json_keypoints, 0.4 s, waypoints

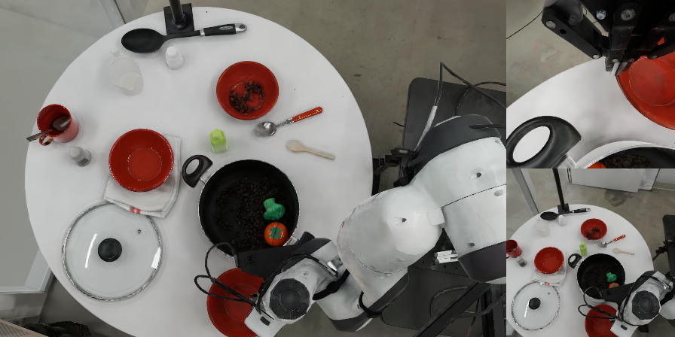R 431 261 113, 2 -1 -100, 95 32 2, 3. Camera 500 254 1437, 3 -21 -98, -98 -18 1
{"arm": {"points": [427.7, 261.5, 232.6, 419.7, 257.2, 112.4, 441.4, 264.5, 112.9]}}

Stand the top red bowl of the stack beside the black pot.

{"arm": {"points": [439.0, 266.6, 197.8, 434.3, 264.8, 77.5, 453.3, 272.0, 78.4]}}
